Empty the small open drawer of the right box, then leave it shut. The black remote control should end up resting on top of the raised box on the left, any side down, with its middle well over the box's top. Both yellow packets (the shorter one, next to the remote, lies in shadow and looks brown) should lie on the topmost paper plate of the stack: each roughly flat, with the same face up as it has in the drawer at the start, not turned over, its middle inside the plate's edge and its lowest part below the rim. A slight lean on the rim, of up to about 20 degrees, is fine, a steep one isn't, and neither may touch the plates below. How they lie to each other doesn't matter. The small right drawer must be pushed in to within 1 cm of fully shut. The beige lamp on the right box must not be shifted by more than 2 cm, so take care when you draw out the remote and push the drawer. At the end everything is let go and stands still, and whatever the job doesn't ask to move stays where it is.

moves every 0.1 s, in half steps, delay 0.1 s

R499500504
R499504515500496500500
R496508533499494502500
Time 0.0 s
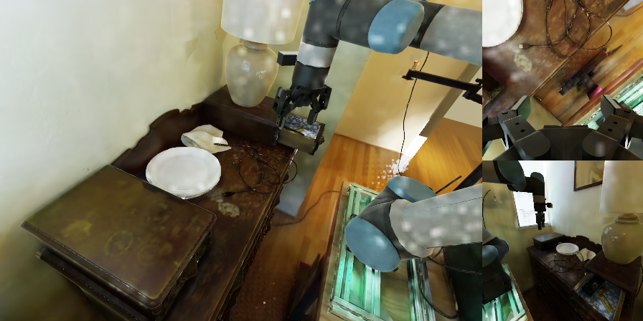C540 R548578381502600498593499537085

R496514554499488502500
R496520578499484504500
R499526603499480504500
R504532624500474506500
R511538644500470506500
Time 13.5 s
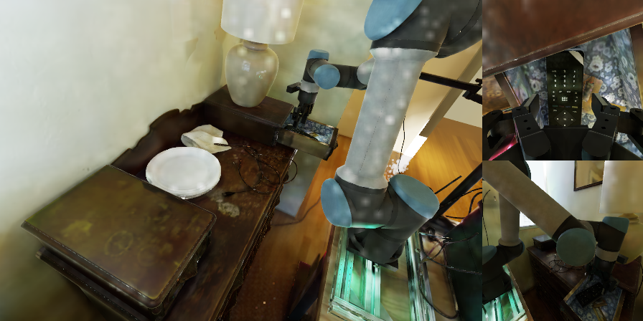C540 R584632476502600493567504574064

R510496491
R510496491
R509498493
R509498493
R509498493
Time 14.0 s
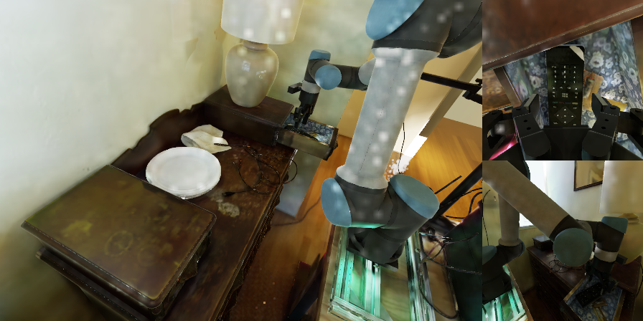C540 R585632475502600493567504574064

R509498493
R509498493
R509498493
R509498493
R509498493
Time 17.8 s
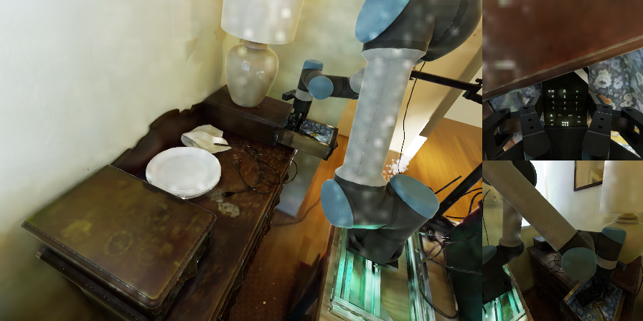C540 R582642478500600495568503573053

R501494498500500500460
R503494499500500500460
R502494501
R502494501
R502494501
R502496501
R511484500
R519472501
R530462501
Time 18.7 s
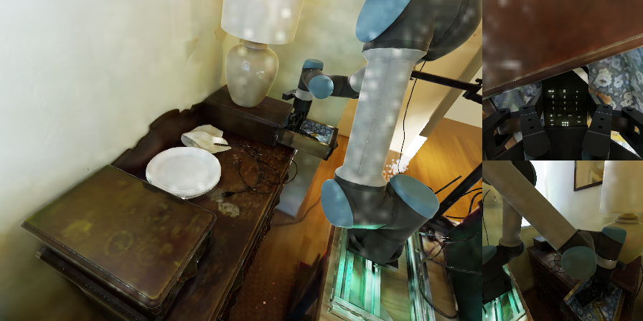C540 R582641478500600494568504573053

R537456499
R534430500
R529406498
R527378480
R523360462
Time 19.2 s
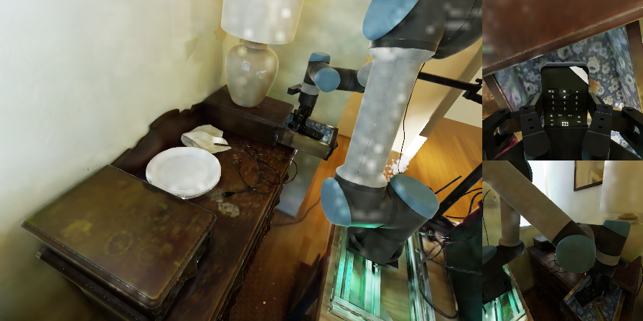C540 R586633477500600494568504573053

R527362425
R529370396
R532384373
R532396360
R525426390
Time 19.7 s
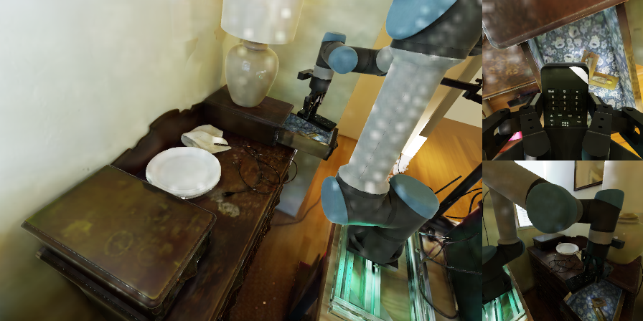C540 R589613466500600495568504573053

R519454424
R511476455
R507492477
R504498489
R505502493
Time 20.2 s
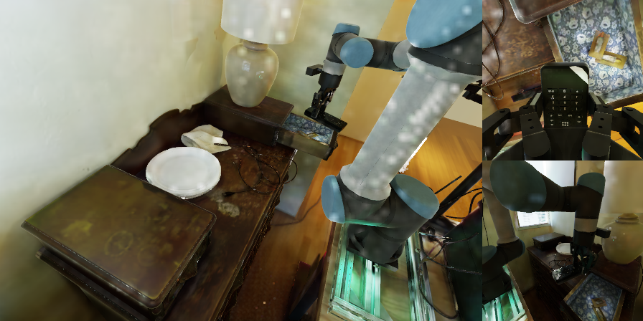C540 R592605455500600495568504573053

R503502497
R503502499
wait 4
R493500502
R473500503500496500490
R441500503500492500490
R402498503502488501490
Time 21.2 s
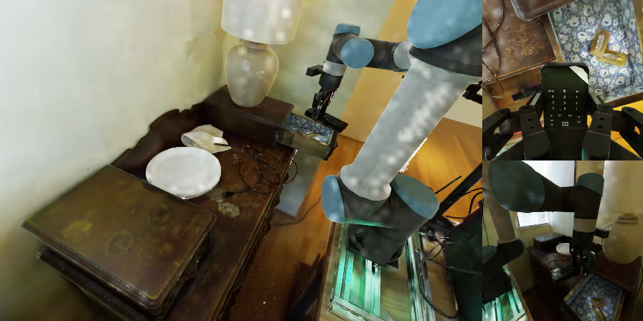C540 R591605454500600495568504573053

R359496499502482501490
R315496491502478501490
R274496475502472501490
R237496455502468501490
R287496457500474500490
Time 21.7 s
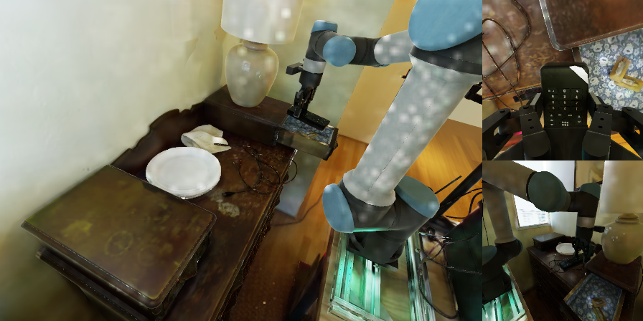C540 R570605453501600495561503579053

R266498434500472500490
R245502404500470500490
R292502416499476502490
R263504381499472502490
R243506343499468502490
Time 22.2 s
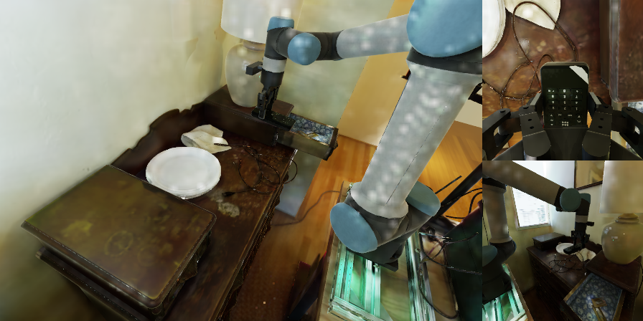C540 R535606443502600495549503587053

R292506367499474502490
R272508324502470501490
R334506363502478501490
R311510318500474500490
R360508358500480500490
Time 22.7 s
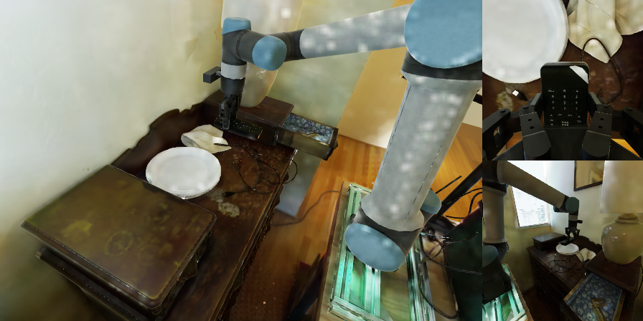C540 R503607422502600496536503593053

R335512306500474500490
R323516258500470500490
R356512295499476502490
R354516255499472502490
R398512315499480502490
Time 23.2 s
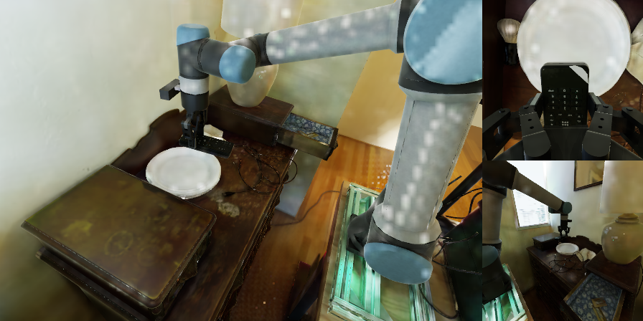C540 R479609393503600496523503597053

R396514280499478502490
R400516252500476500490
R422514296500480500490
R427516277500478500490
R442516276500478500490
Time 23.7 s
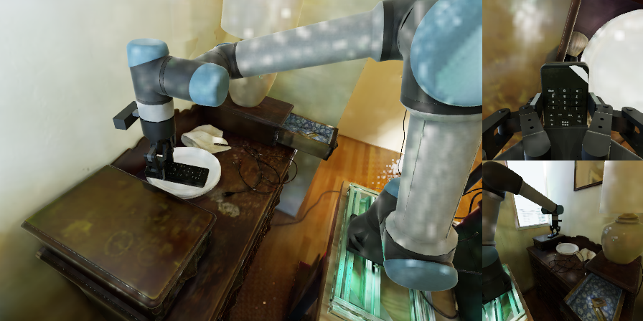C540 R464611361503600496512503599053

R452516278500480500490
R463516300500482500490
R474512344500486500490
R483508395497492501490
R490504436
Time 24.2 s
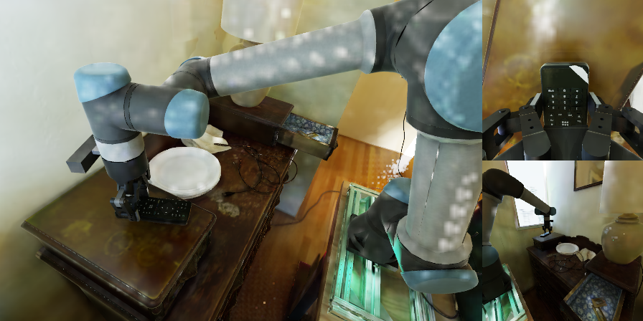C540 R458613332504600497502503600053

R492502465
R495500481
R496500488
R495500492
R497500492
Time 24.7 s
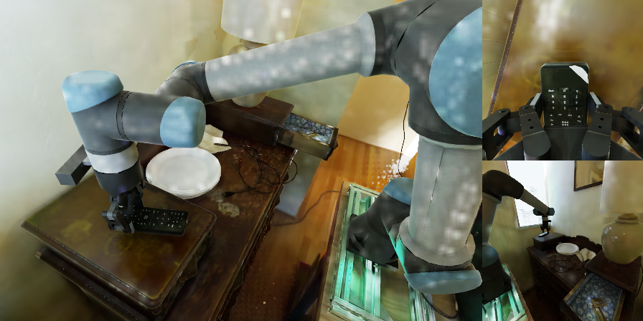C540 R457614326504600496501504600053

R498500495
R499500497
hold
hold
hold
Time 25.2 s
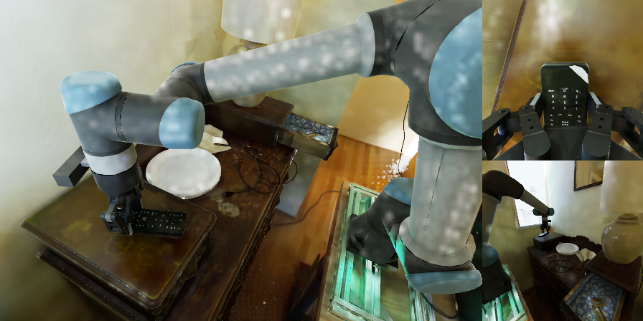C540 R457614325503600496501504600053

hold
R499510502
R499530502
R499540502
R502538501
R504530501
R504520501
R504512501
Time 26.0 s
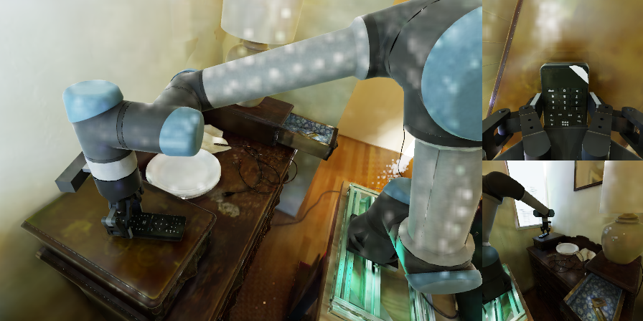C540 R456618326503600496501504600053

R504508501
R504506501
R504504501
hold
hold
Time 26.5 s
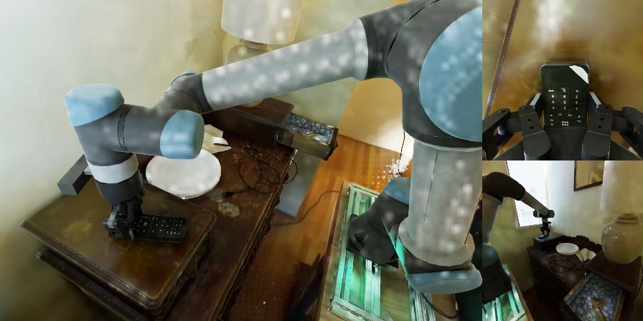C540 R456619325503600496501504600053

hold
hold
R499498502502500501517
R499498502502500501517
R499498502502500501517
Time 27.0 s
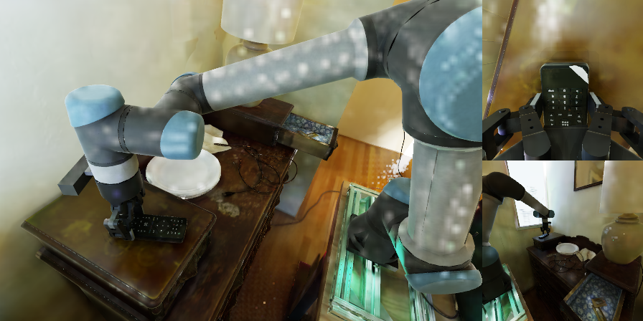C540 R457619326503600496501504600053

R500498500500500500517
R501498498500500500514
hold
hold
hold
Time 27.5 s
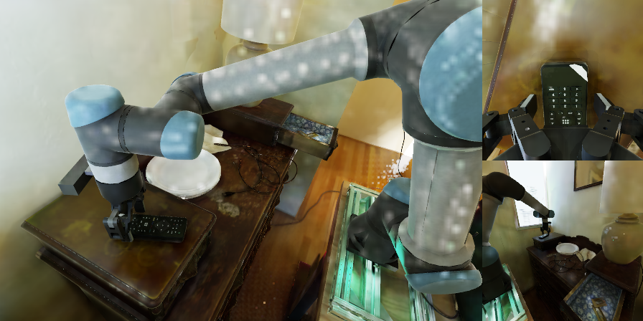C540 R457619326504600497501503600070

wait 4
R500462500
R502426501
R520390503500500500460
R536364505500500500460
R535388505500500500460
R526418506
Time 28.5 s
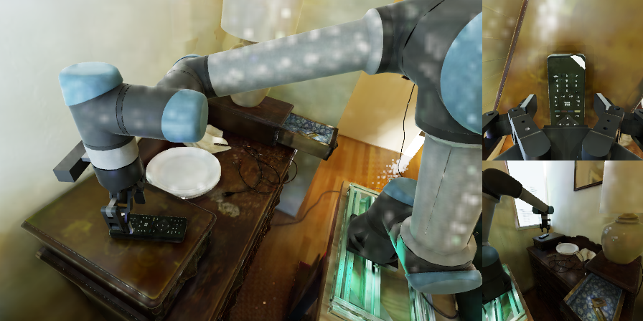C540 R459608326504600496501504600063

R515452506500500500470
R506474507499500502484
R500486506
R498492506
R498496506
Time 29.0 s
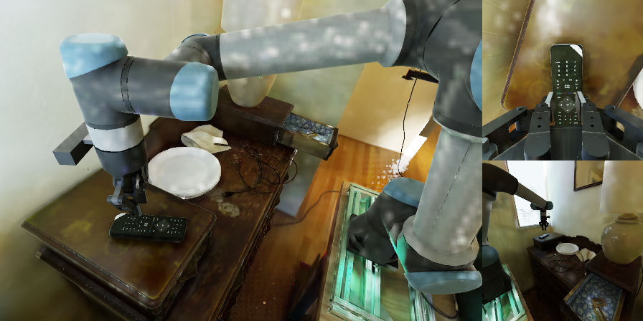C540 R462601326504600496501504600027

R499498504
R497500503
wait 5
R501504509
R502504535500504500500
R507506578500508500500
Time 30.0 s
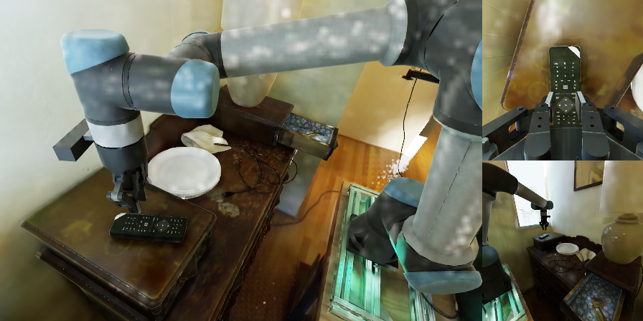C540 R461600327503600496501504600026

R514508630500516500500
R526510683499522502500
R543512735501530503500
R567514778500536504500
R560512724500528504500
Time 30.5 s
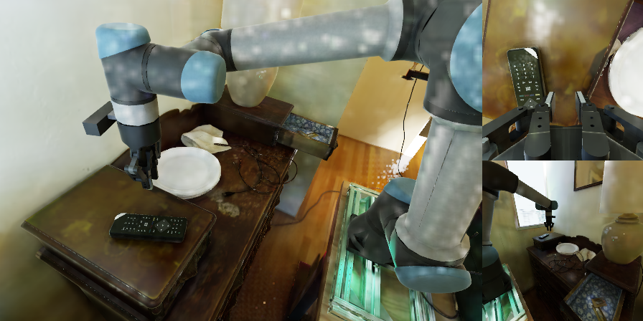C540 R463601348502600496510504599026

R585512747500532504500
R614514767500536504500
R600512714500530504500
R634516742500536504500
R606512676501528503500
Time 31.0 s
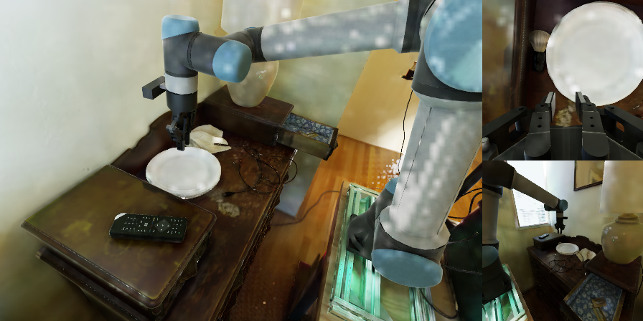C540 R475603386499600496527504596026

R643516707503534503500
R685518732503540503500
R659516688503532503500
R700520703503538503500
R652516644503528503500
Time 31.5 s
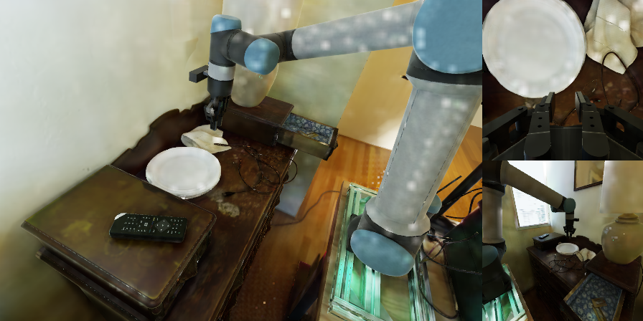C540 R497605418496600498543504590026

R694520658503534503500
R733522662503540503500
R695518628503534503500
R729522629503538503500
R751524616506542502500
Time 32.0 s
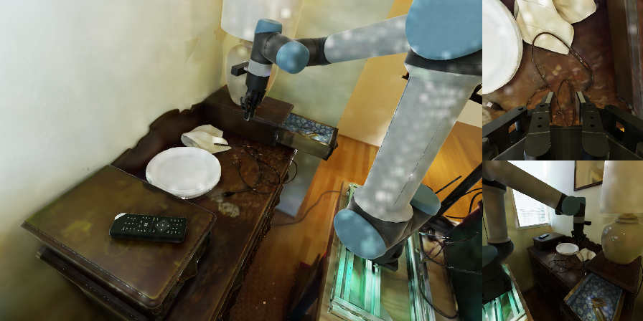C540 R526608443494600501559503581026

R703520586504534501500
R724524575504536501500
R731524561504536501500
R747526550506538502500
R745528536506538500500
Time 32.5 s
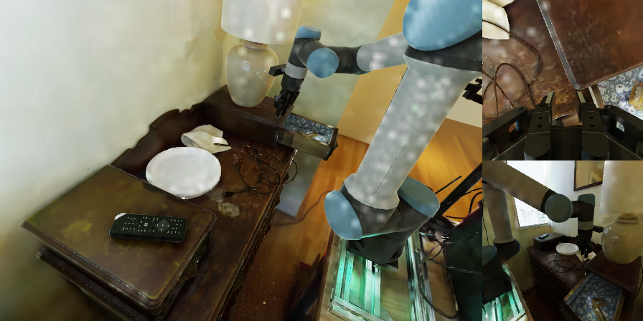C540 R559611458493600504573502568026

R728526521506536500500
R697524507504532500500
R658520496503526499500
R614516492502520501500
R572510491500512500500
